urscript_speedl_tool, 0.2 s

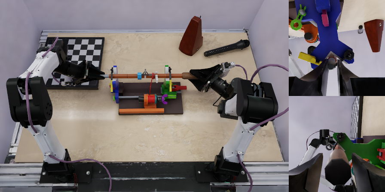R 195 816 543, -71 -4 70, -1 100 4, 50. L -192 819 537, 70 71 8, 0 -11 99, 14. Camera 957, -1 88 48, 100 1 0

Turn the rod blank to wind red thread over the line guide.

speedl(in_tool([0.000, 0.000, 0.000, 0.00, 0.00, 0.00]), a=5) # right
rq_move(119) # right
speedl(in_tool([0.000, 0.004, 0.000, -0.02, 0.01, -0.02]), a=5) # left
rq_move(255) # left
